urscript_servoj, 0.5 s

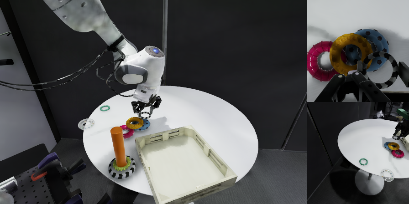R joints -6 28 4 -118 34 147 80, 608 23 96, 11 32 -94, 94 -34 0, 58. Camera 185 -484 536, 60 63 -49, 72 -69 0
servoj([-0.1015, 0.4857, 0.0730, -2.0624, 0.5995, 2.5596, 1.3969])
rq_move(85)

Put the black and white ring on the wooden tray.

servoj([-0.1182, 0.7378, 0.0393, -1.7315, 0.5493, 2.4678, 1.4147])
rq_move(134)
